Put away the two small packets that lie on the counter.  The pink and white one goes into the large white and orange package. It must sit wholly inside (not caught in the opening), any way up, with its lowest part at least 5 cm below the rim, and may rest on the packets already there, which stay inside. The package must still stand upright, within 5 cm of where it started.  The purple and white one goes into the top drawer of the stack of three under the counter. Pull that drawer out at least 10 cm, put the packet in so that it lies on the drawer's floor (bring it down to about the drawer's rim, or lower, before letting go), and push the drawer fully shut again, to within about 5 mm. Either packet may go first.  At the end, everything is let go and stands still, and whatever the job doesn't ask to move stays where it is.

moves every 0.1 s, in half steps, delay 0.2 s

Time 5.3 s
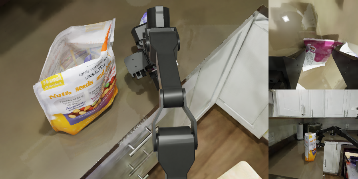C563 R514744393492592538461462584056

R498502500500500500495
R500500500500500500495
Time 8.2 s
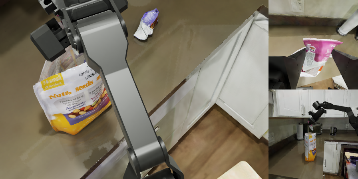C563 R470661369470568566581481556056

hold
hold
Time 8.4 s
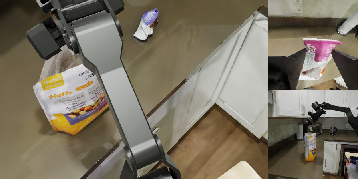C563 R468662370471568567583483553056

hold
hold
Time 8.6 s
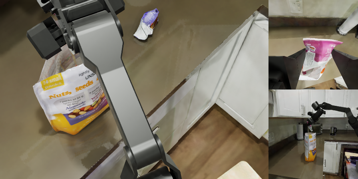C563 R469662370471568567583483553056

R500518500498502500500
R500538500494504501500
R502566501489508505500
R501584504485508508500
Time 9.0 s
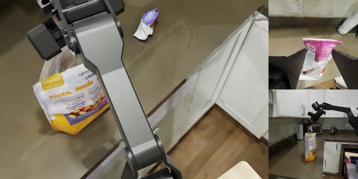C563 R469664370471568567583483553056

R503586503485508508500
R500584502485508506500
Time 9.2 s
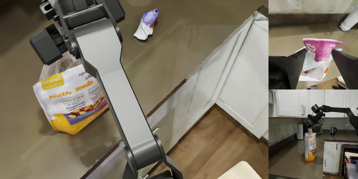C563 R469671370472571565585487551056

R502564500489508505500
R502548500493506504500
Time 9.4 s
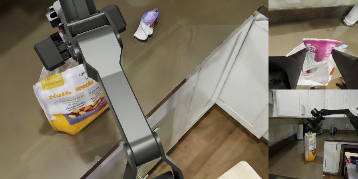C563 R469680371472573562586492550056

R500522500498502500531
R498506500500500500531
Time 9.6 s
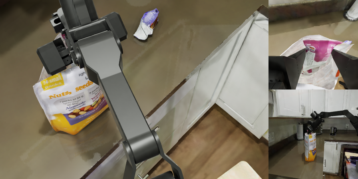C563 R469686370472575560588495548056

R500498502500500500520
hold
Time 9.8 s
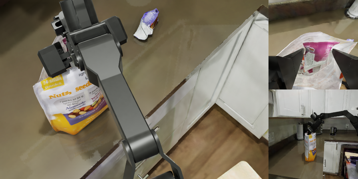C563 R469688370472576559588496547067

hold
hold
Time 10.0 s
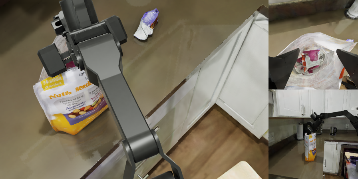C563 R469687370472575559588496547088

hold
hold
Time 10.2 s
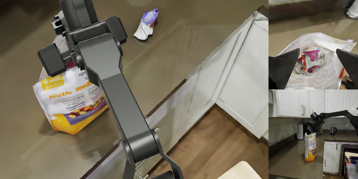C563 R469687370472576559588496547086

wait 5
R500480498
R500462498
R508444498500502502500
R513436501503504503500
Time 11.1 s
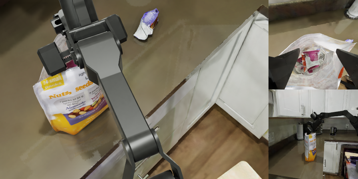C563 R469685370472576559588496547086

R539450500502512510500
R562464501502518514500
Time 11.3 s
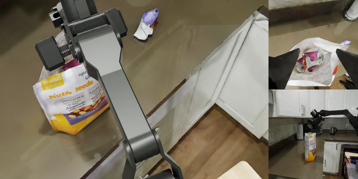C563 R470679370472575560588496547086

R595488499501528518500
R612498494502534522500
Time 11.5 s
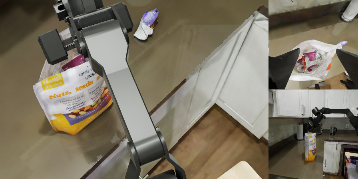C563 R472675370472574561590497544086

R624524491499538529500
R627540486500540531500
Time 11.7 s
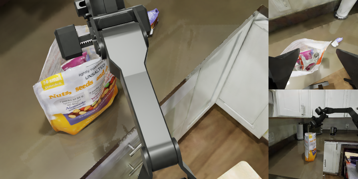C563 R481673370473572564593503536086

R613564482500538531500
R604580480497536530500
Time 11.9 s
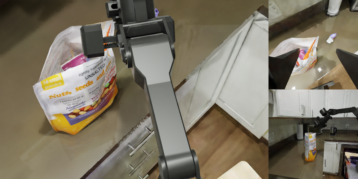C563 R497676369476569568597514519086

R587598478495532530500
R577612476493530531500
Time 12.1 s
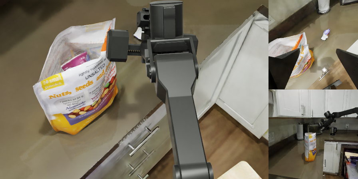C563 R506680368478568570597522509086

R559622473491526529500
R546626470490522527500
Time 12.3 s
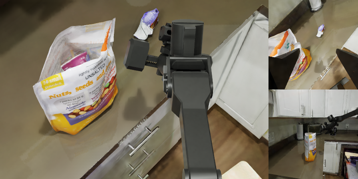C563 R517693365480567572594535494086

R528634466486520526500
R522636464484518525500
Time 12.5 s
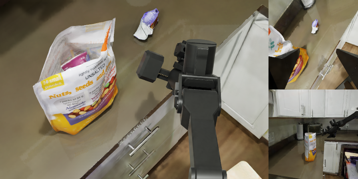C563 R523705362480567572589543485086

R508634459484516525500
R499632455483514523500
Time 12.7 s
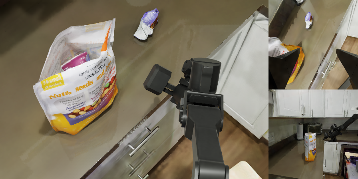C563 R526718359479568570583550476086

R492632451481512521500
R487630448478510520500
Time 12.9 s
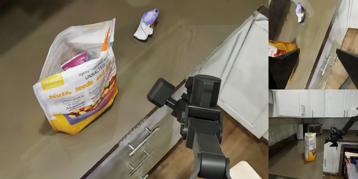C563 R526732354477571567577555469086

R480624447480508518500
R476620448481506515500
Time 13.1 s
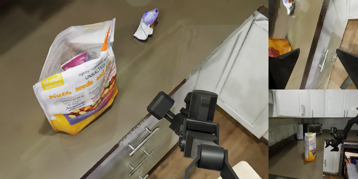C563 R525745349474573563572558462086

R477600458486504512500
R481582468489504507500
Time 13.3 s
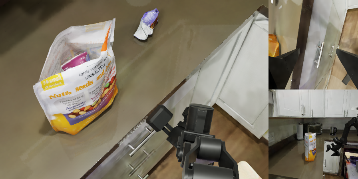C563 R523757344472576558567559456086

R487560481493502504500
R489544490
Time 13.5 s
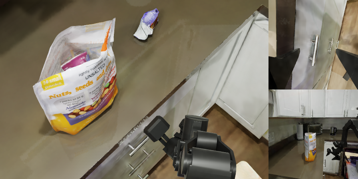C563 R521767340470578555565559452086

R498522499
R498506500
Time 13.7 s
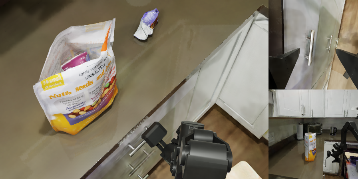C563 R520771338469579554564559450086

hold
hold
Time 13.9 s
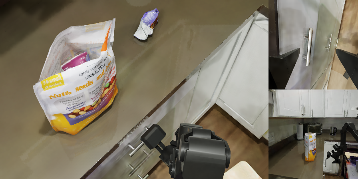C563 R519774337469579553564559450086

hold
R496514509498498500500
R494530518498496500500
R490540527500492500500
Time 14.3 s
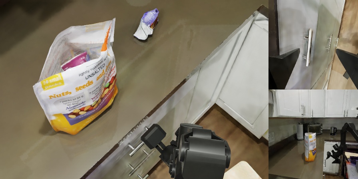C563 R519775338469579553564559450086

R491544529500492500500
R491538523
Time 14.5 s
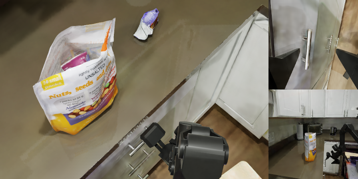C563 R519778340468579552564559450086

R490530517
R490526511
